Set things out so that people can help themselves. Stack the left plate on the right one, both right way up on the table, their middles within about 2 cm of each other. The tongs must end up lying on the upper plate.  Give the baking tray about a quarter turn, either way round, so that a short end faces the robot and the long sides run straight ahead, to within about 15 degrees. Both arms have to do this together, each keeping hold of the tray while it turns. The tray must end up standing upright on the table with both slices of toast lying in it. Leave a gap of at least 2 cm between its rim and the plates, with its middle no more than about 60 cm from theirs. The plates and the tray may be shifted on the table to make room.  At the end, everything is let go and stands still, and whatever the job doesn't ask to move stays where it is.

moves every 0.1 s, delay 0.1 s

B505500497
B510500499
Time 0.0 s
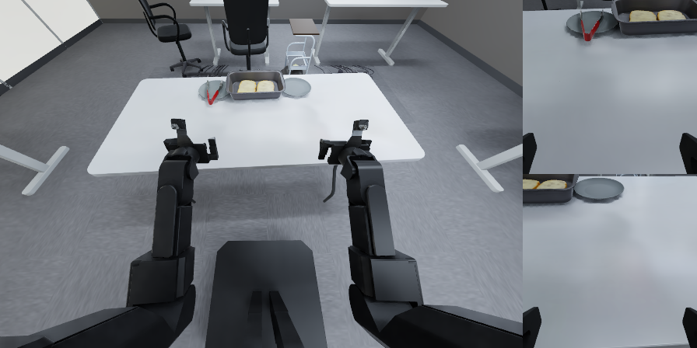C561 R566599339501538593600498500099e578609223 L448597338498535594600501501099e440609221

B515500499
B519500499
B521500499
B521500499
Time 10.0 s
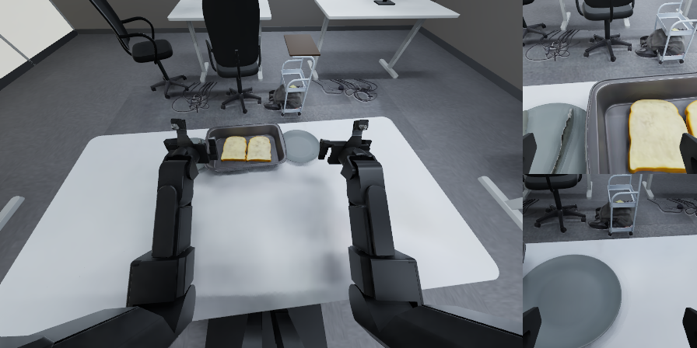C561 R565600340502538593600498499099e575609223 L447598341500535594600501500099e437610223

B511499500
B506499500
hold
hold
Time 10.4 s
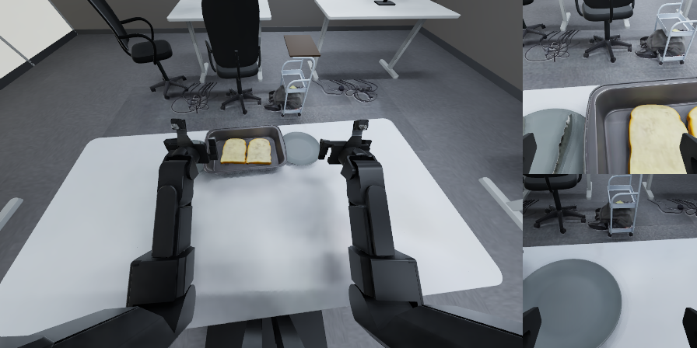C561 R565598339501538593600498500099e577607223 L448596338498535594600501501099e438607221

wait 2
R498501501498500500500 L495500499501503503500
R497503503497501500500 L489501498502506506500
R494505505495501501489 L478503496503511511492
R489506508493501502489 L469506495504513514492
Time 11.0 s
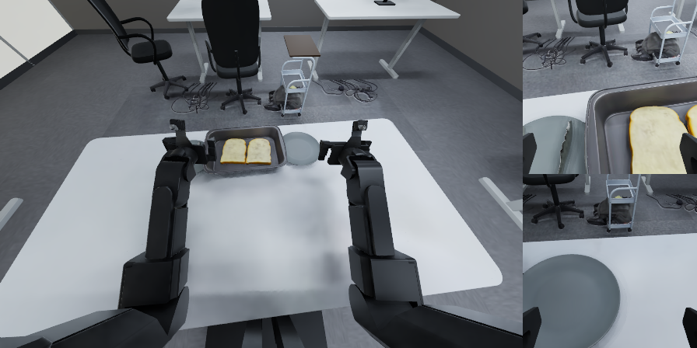C561 R565600339502543590600497499094e576607224 L447594338506530595599508491096e430604219

R486506511493501502485 L459509494504514518489
R486508512492501502491 L459511493504516519494
R486510512491501501486 L457511493503516520489
R486509512491502501491 L456511494503515519493
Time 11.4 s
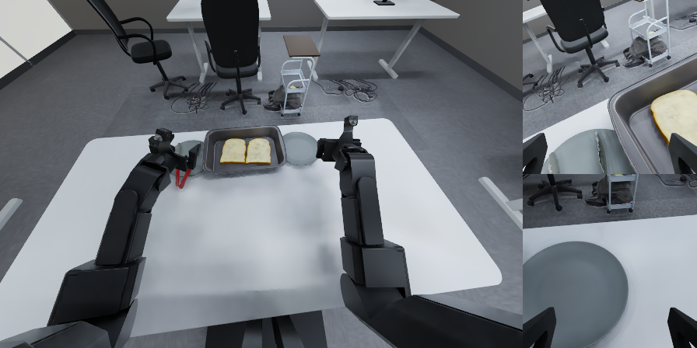C561 R561604342504555583600498496071e572608231 L432596335525524594587537467079e405591215

R485508511491501502486 L457510494504515519489
R484509511491501502491 L456511494504515519493
R486509512492502501486 L456511494503516519489
R484510512491501502491 L456511494503516519493
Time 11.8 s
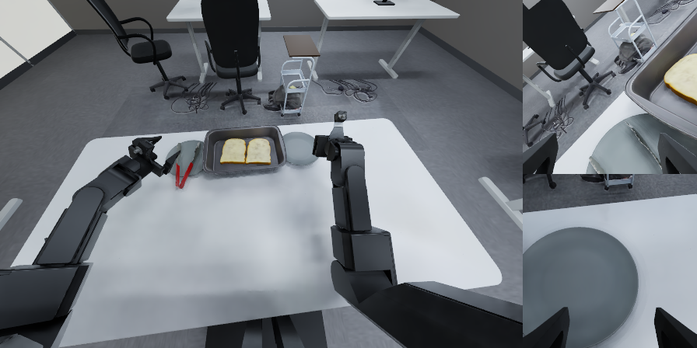C561 R556608346505566575600499494052e568608239 L417597332542523588563562453064e388576215

R484510511491501502486e496496523 L457511494504515519489
R487509511491501501492e498495523 L460513494503516519493
R487509511491500500486 L460511495503516518489
R490509512491502501491 L457505498505515518493
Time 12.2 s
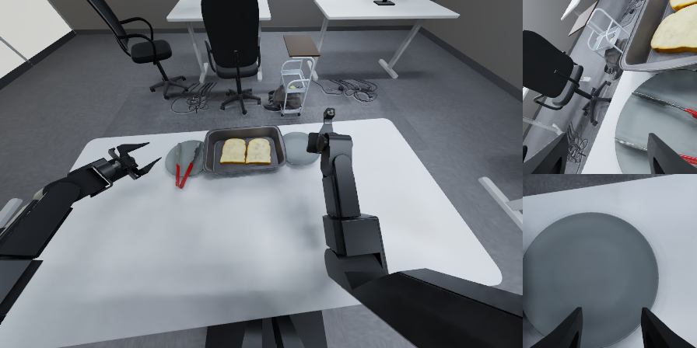C561 R553611349506574567600500492036e566607246 L406601328556529577535576446051e379564218

R485510511490501502486 L457504498506515519489
R483510511490501501491e495493524 L458507496505515518494
R485509511491501501486e498492524 L458508496505514518490
R486509511491500500491 L456507497506514518493
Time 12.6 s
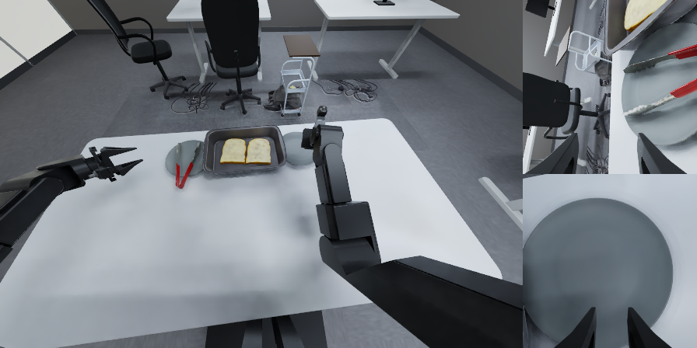C561 R547615352506583555599500489015e563604255 L390604325567539563495587452035e374554225

R491509509492502501491 L461513495507514518490
R488508508493501501500 L463519494508513518494
R489506506495500501500e500494514 L483539492507510514500
R493503505496500500500e505494513 L501555495507506510500
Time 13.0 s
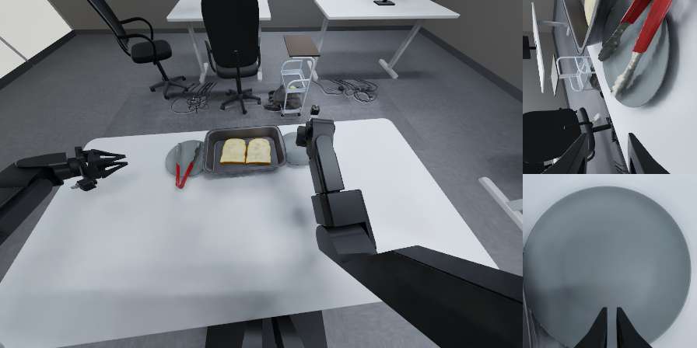C561 R544618354505587548599501487006e562602260 L379609323568548556466588466027e374555230

R497501504 L523556502503504502500
R504500503 L527543512
R504500502 L518520518
R504500501 L513510516502500501500
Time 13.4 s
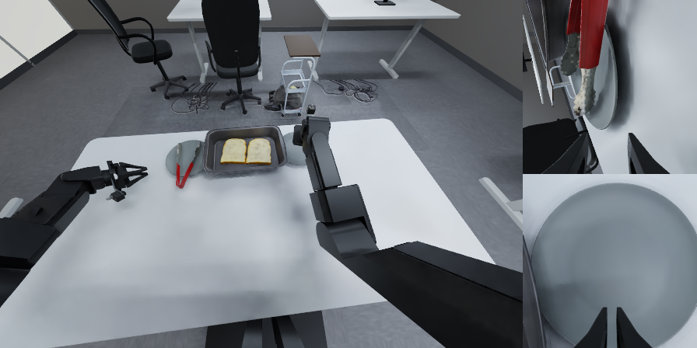C561 R543618355505588547599501488006e563601262 L389627325569548554463588469027e380565235

R504500501 L506507508
R502499501e508498503 L504503504
Re507498503 L502501502
R501499501 L501499503
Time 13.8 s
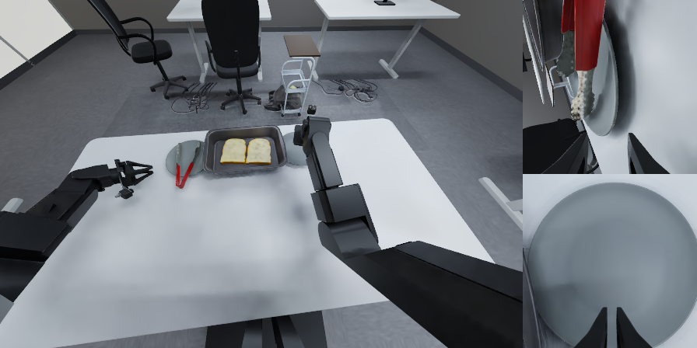C561 R544618355506588547599500488006e564601262 L390629326568549554462587469027e381566238

L501499503
L501499503
L502500502
L502501500
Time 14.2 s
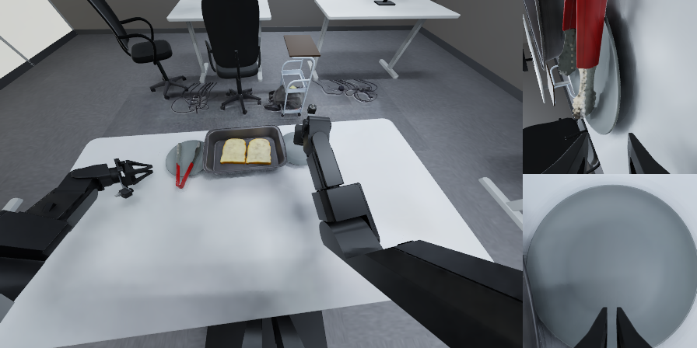C561 R544618355506588547599500488006e564601263 L390628327568549554462587470027e381566238

hold
hold
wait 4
R504506498 L505507500501500499500
R508513496 L509514500501500498500
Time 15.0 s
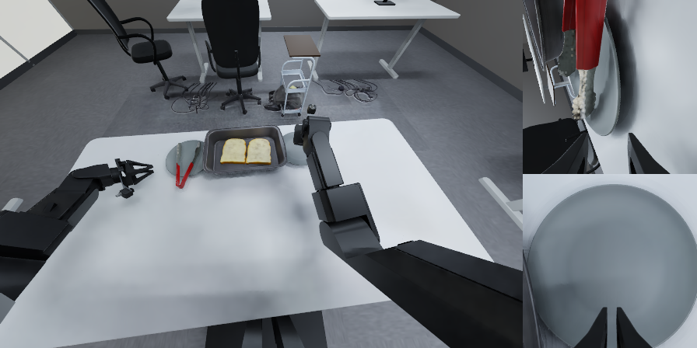C561 R544619356505588547599500488006e565601262 L391630327569547555462588472027e383568239

R512524492 L513518504500499497500
R514535488 L513515509501499497500
R516541484497501500500 L511507513503499497500
R517539485 L510505512502499497500
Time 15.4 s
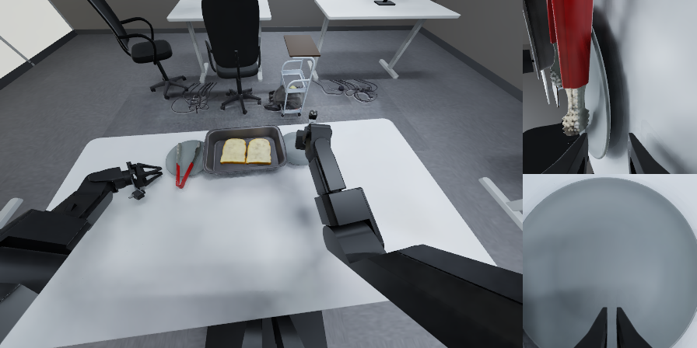C561 R548629353505587548599500488006e568603258 L397635331571543556466590474027e386572242

R514528489e512503487 L510504510
R510522490e510501491 L511502510
R507514494 L510499510501500499500
R502512494 L509498509
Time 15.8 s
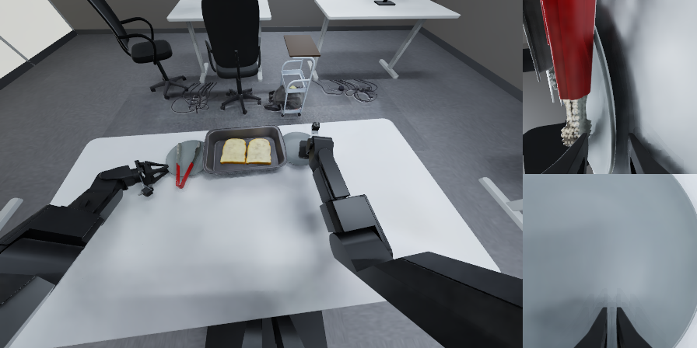C561 R552636352506588548599500488006e571603255 L401636334571542557467591475027e388574245

R500509495 L507498507
R500507495 L504499505
R500505496 L502499503
R500504496 L501499503
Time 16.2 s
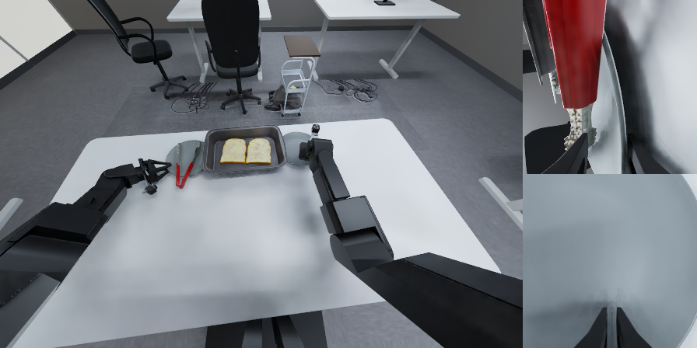C561 R552637351506588547599500487006e571604254 L403636335571541557467591475027e389575246

R500504496 L500498502
R500503497 L500498502
L500498501
hold
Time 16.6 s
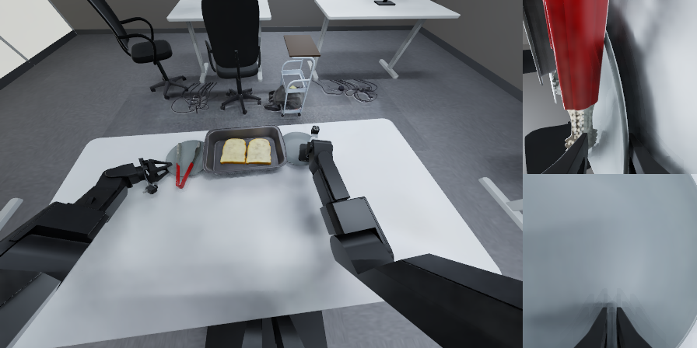C561 R552638350506588547599500487006e571604254 L403636335571541557467591475027e389575246

hold
L499498501
L499498501
L499498501
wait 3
R503499493 L500499500500500500473
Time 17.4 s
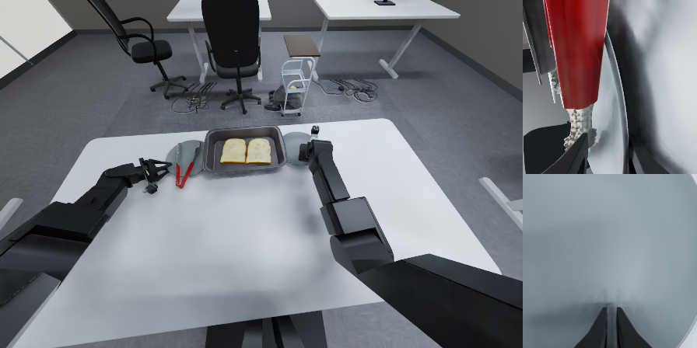C561 R552638350506588547599500488006e572604253 L403636335571541557467591474027e389575246

R507499487 L500499500500500500473
R514499477 L501499500500500500487
R520497472
R523498466 L496498499
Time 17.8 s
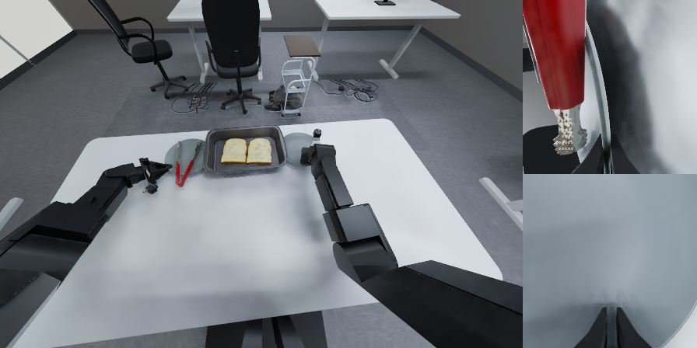C561 R555638343505588547599500488006e574605246 L403636335571542557468591474003e389575246

R523499463 L491497497
R524499461 L483496495
R525499459 L475493495
R524499463 L470490495501497500497
